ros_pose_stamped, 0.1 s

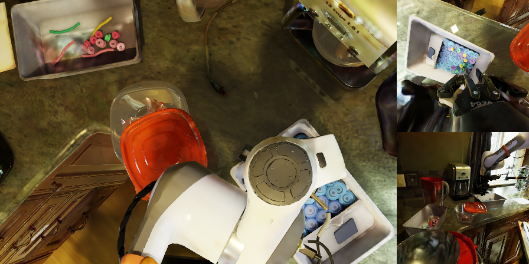R 447 -221 125, -2 0 -100, 44 90 -1, 30. Camera 468 -213 999, 5 16 -99, 6 -99 -16
pose: {position: {x: 0.4465, y: -0.2212, z: 0.1251}, orientation: {x: -0.223, y: -0.975, z: 0.003, w: 0.009}}
gripper: {position: 0.0296}

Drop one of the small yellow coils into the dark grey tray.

pose: {position: {x: 0.4323, y: -0.2228, z: 0.1151}, orientation: {x: -0.211, y: -0.978, z: -0.001, w: 0.001}}
gripper: {position: 0.0304}
